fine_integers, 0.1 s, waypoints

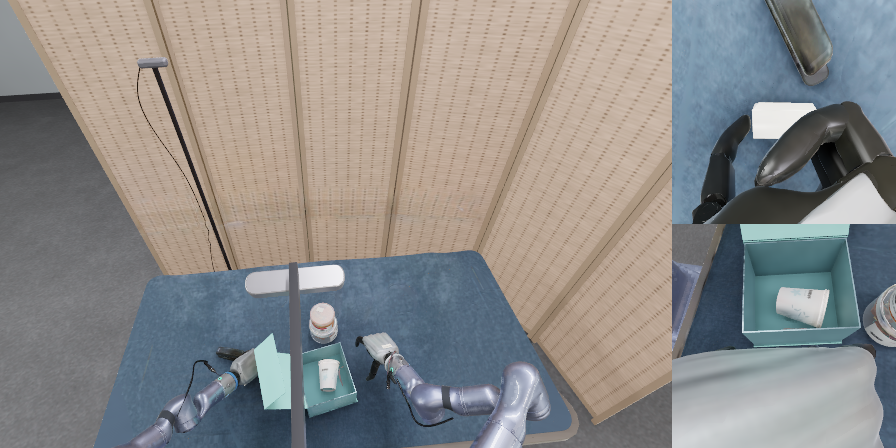R 391 -108 153, -12 57 -82, 98 21 0, 98, tips -17 70 141, -22 153 145, -31 82 98, -43 82 79, -60 84 69. L 424 283 29, 12 18 -98, 71 -70 -4, 68, tips 1 77 136, 11 132 156, 20 80 97, 33 81 78, 48 86 68. Camera -64 -26 1221, 71 -1 -71, -4 -100 -2
39054,-10804,15336,-16475,-20298,-5230,9849,-1655,7023,14066,-2174,15307,14500,-3114,8244,9797,-4337,8161,7930,-5957,8359,6937,42365,28258,2944,-27794,-11574,-2708,6806,103,7750,13649,1144,13153,15571,2037,8022,9739,3257,8136,7846,4781,8646,6772

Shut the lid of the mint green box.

39019,-10722,15357,-16597,-20308,-5102,10283,-1646,7106,14019,-2190,15240,14516,-3114,8244,9796,-4337,8161,7930,-5957,8359,6937,42315,28111,2901,-27850,-11485,-2802,7564,100,7787,13613,1160,13087,15568,2037,8022,9739,3257,8136,7846,4781,8646,6772
